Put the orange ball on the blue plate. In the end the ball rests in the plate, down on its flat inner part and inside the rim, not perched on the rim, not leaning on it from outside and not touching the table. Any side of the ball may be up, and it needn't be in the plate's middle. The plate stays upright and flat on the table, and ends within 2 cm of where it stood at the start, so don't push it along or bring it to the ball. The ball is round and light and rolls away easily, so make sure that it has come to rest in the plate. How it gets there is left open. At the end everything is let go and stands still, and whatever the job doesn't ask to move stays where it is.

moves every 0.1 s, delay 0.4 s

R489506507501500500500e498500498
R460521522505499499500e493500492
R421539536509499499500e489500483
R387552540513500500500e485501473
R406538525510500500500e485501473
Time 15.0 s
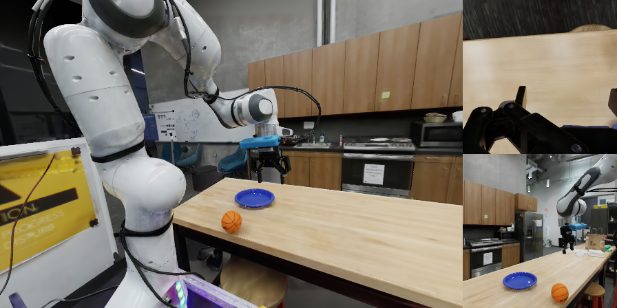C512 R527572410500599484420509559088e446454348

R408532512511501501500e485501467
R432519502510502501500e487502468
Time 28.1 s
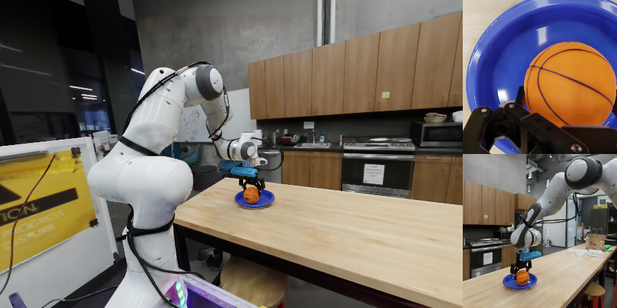C512 R515616484500600500420500560088e465480403

R496430492
R497426489
R497445487497500500500
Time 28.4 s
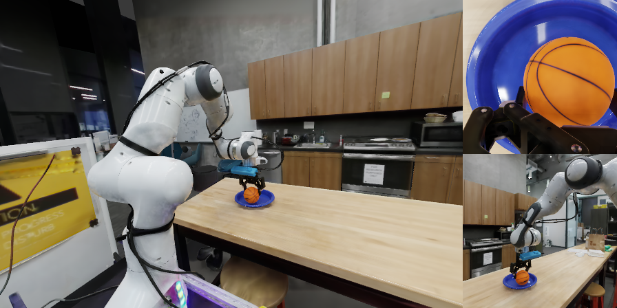C512 R516613485500600502420499560088e465479402

R497467486497501500500
R496486486496501499500
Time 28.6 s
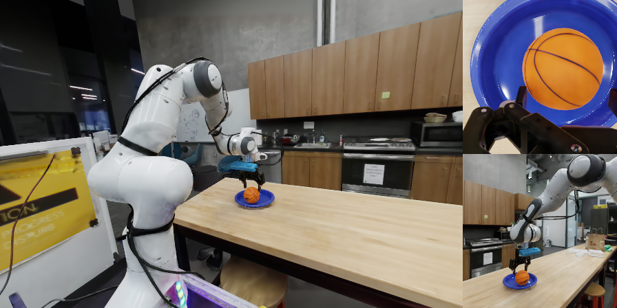C512 R516607486500600502419499559088e464477400

R496498486496501499500
R496500486495501499500
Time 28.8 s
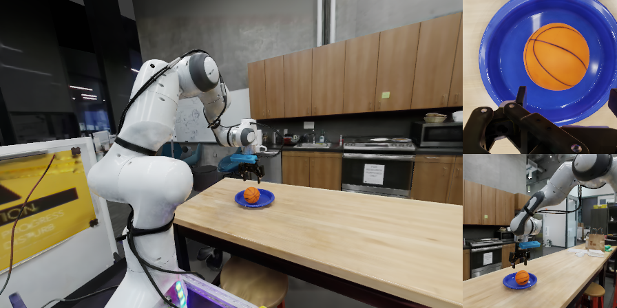C512 R516597487500600503419498559088e462473396

R497499487496501500500
R497498489497501500500
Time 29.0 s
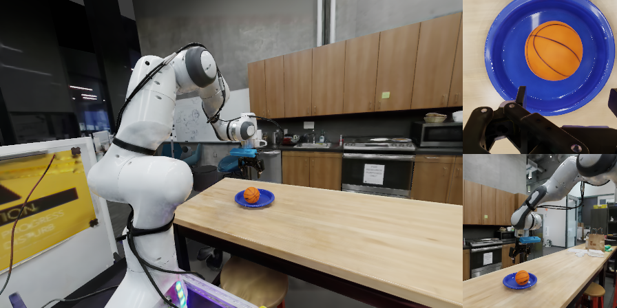C512 R516591487499600504419497559088e462471393

R498497492
R499496494
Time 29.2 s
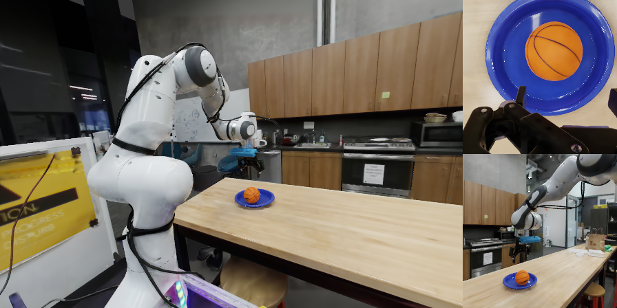C512 R516591486500600503419498558088e461471393

R498496497
R499497499
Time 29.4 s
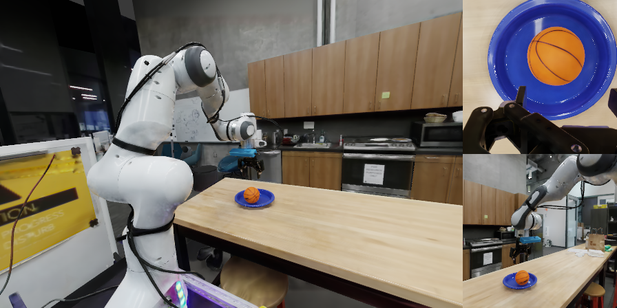C512 R515592485500600501419499559088e461471393

hold
hold
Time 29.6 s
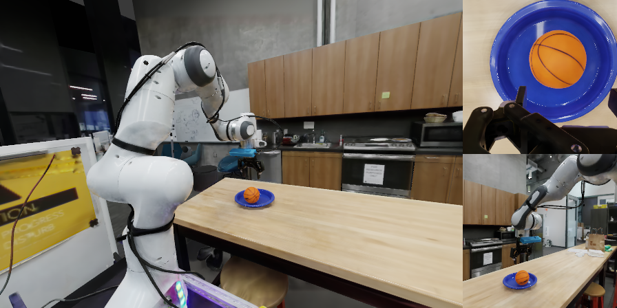C512 R515592484500600500419500559088e461470393

hold
hold
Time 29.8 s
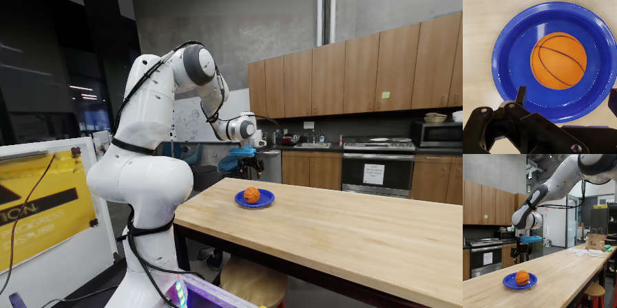C512 R515591483500600500420500559088e461470392

hold
hold
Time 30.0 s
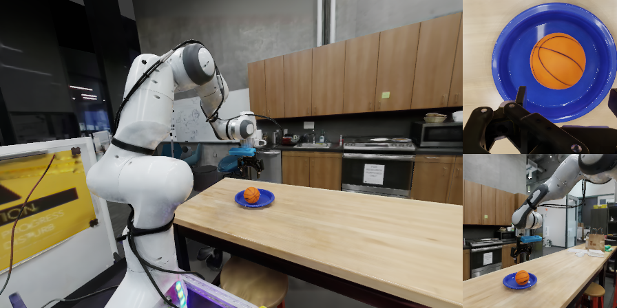C512 R515590483500600500420500559088e461470392

hold
hold
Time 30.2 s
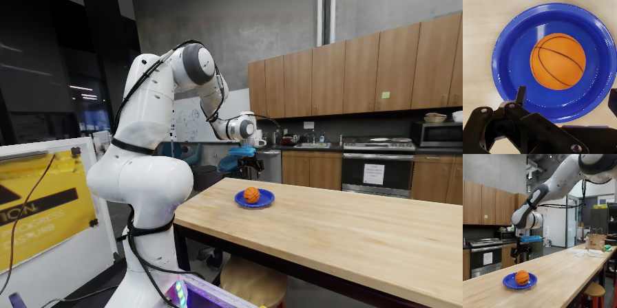C512 R515590483500600500420500559088e461470392

hold
hold
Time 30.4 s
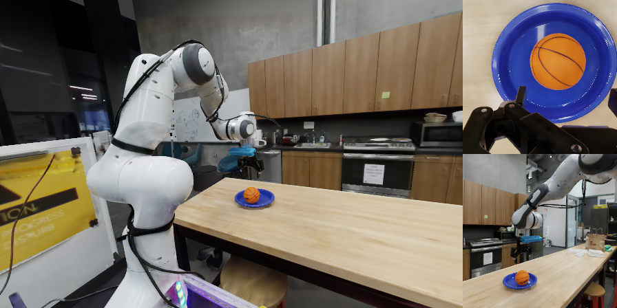C512 R515590483500600500420500559088e461470392

hold
hold
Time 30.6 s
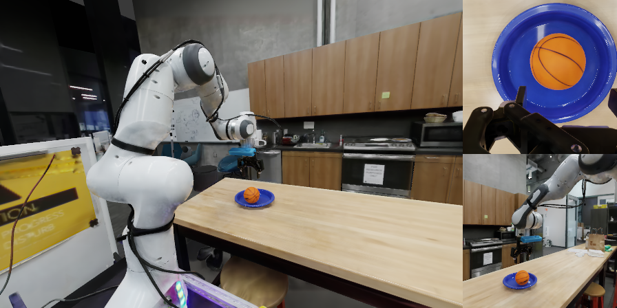C512 R515590483500600500420500559088e461470392

hold
hold
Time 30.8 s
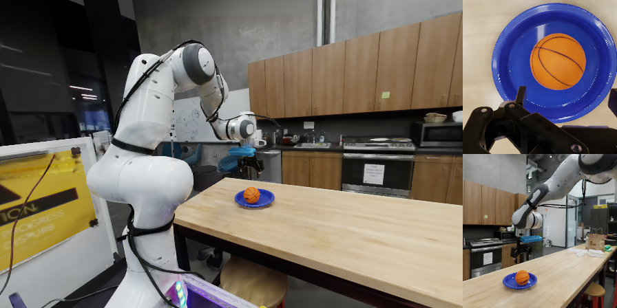C512 R515590483500600500420500559088e461470392

hold
hold
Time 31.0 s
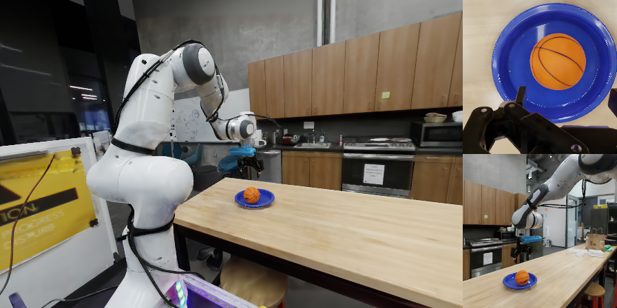C512 R515590483500600500420500559088e461470392

hold
hold
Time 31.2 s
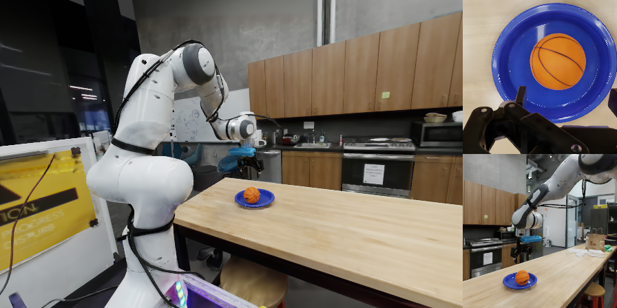C512 R515590483500600500420500559088e461470392

done
